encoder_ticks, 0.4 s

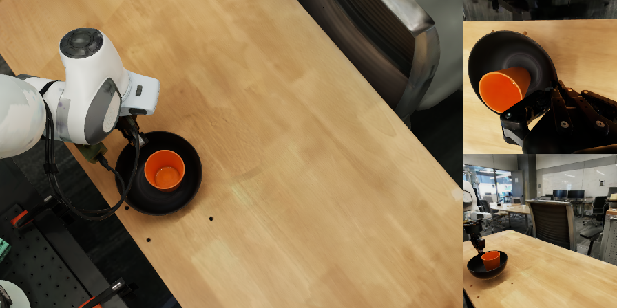R joints 11 8 7 -147 -25 150 40, 413 111 87, 0 -20 -98, 0 98 -20, 4. Camera 289 -360 1478, 18 23 -96, 79 -61 0
2170,2137,2128,371,1766,3756,2500,4

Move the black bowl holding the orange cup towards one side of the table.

2170,2112,2133,361,1780,3737,2483,0
